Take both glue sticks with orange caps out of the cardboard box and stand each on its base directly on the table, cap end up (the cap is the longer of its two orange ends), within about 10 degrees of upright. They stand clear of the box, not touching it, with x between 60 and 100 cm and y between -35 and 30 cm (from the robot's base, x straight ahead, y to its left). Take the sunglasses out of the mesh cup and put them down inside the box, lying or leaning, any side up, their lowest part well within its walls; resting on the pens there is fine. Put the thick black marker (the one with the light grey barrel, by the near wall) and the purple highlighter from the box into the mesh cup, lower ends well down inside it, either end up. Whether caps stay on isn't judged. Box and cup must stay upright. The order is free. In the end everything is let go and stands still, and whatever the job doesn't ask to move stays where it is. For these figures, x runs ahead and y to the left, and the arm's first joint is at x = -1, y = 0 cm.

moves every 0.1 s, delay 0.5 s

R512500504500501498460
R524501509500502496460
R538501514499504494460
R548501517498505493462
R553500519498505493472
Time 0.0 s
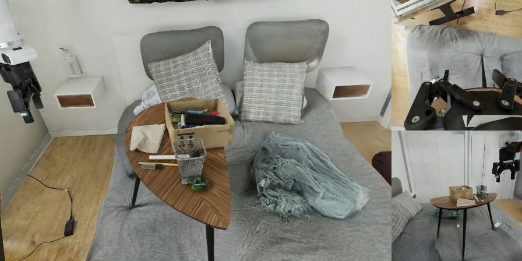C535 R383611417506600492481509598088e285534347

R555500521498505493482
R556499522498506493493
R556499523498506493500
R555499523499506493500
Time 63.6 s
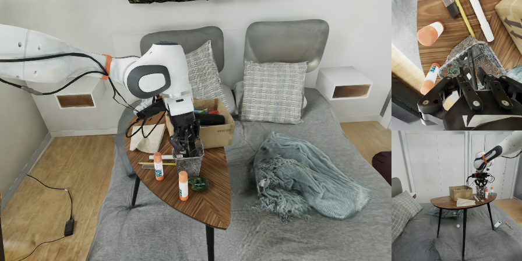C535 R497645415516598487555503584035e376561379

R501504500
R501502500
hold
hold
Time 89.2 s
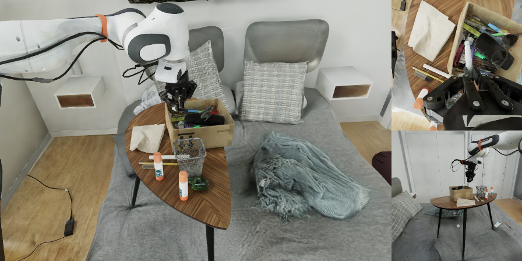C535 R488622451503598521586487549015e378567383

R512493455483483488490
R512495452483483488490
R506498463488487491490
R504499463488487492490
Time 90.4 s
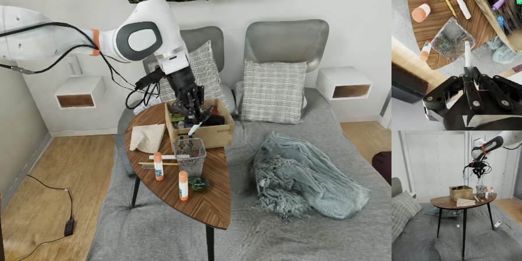C535 R504615419535592482556495583015e371557380

R482535502
R483528502
R485522502
R486519503
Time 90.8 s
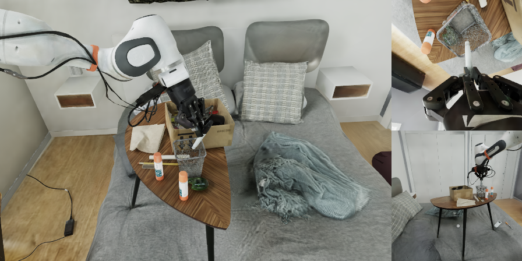C535 R506623413541589478549499587015e370554379

R487516503
R488514503
R489512502
R490512502
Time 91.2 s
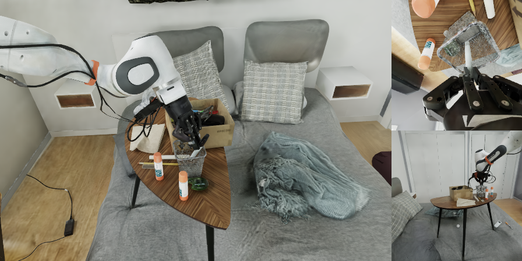C535 R503636413541589478548500588015e369554379

R491512502
R491512503
R491510503
R492508504
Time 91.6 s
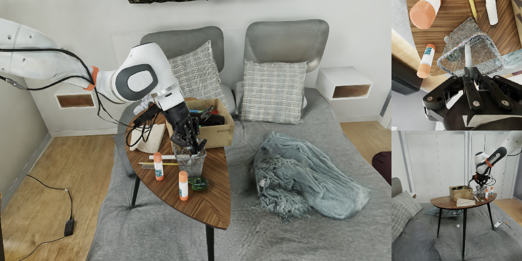C535 R502639413541589478548500588015e369554379

R493505503
R494504503501500499514
R494503503501500499514
R494503503501500499513
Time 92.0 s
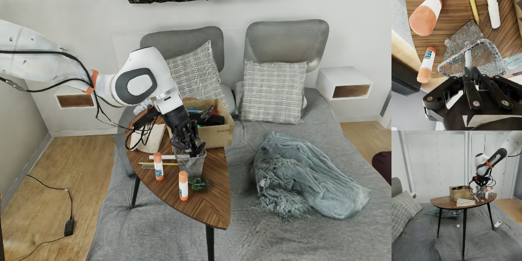C535 R501642413541588478548500588015e369554379

R495503503
R495502501
R496499499
R497497498
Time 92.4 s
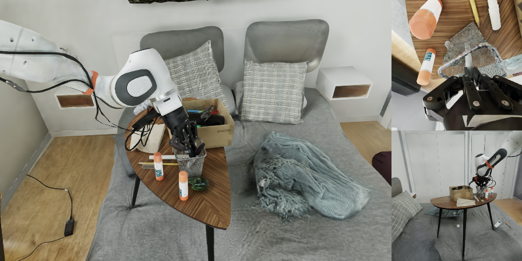C535 R501643413541588478548500588020e369554379

R498496499
R499497499
hold
hold
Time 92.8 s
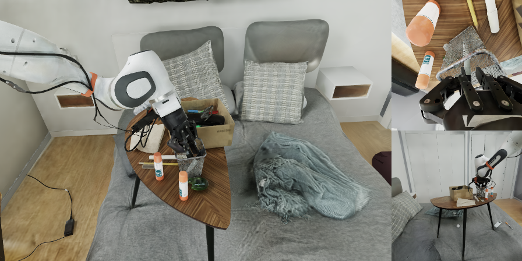C535 R500645415542588478548499588028e369554380

hold
hold
hold
hold
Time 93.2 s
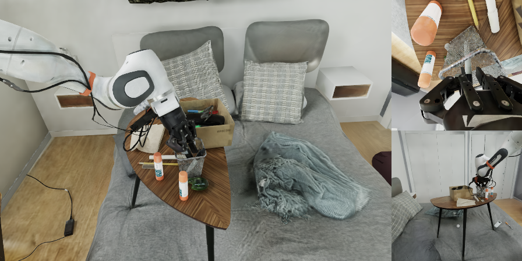C535 R499643414542588479548499588028e368553379

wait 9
R498491502
R496480503
R492465509503503502494
R486453515505506504494
R483456522510511507500
R483464527513515510500
R486476529515517511500
R490485530516519511500
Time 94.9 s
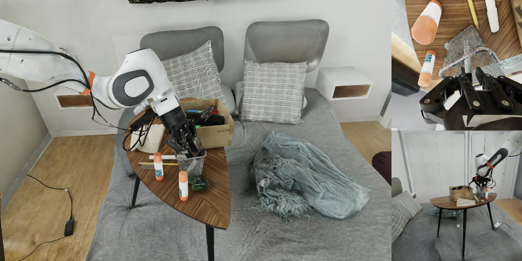C535 R500642414542588479548498588027e368553379

R494491531517519511500
R498496532517520512500
R500499533518520512500
R502500533518520512500
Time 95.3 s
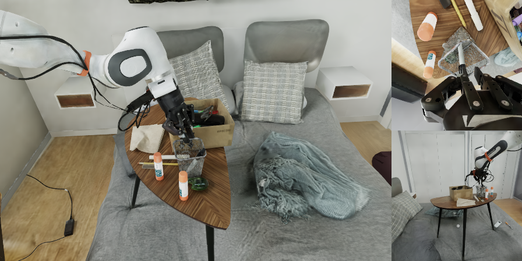C535 R496630419536592482557494582022e366551379

R502502534518520512500
R502504534518520512500
R503507535518520512500
R503509536519520512500
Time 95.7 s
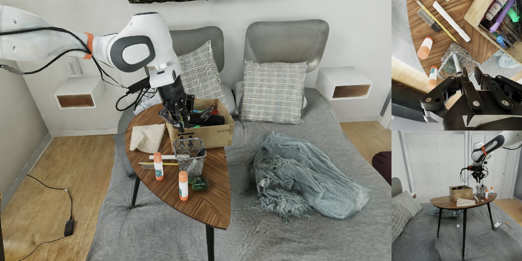C535 R493626426524597491571489569022e368553380

R504511534518519511500
R504511531516517510500
R503509527514514509500
R502504520511510507500
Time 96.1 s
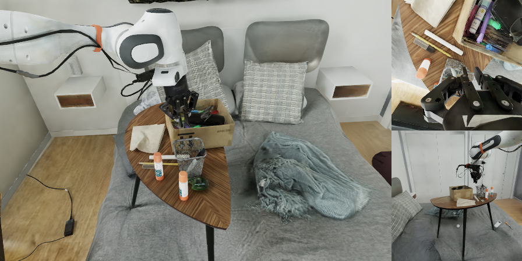C535 R492626434513599502584487552022e373560382

R501502517509509507500
R500501515509508506500
R500501516509508506500
R499502516509507506500
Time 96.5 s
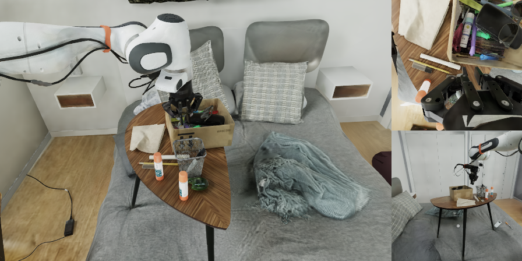C535 R493630442506599515593489535022e378567383

R500502515509507506500
R500502515509507506500
R500500513507506505500
R500499510506504504500
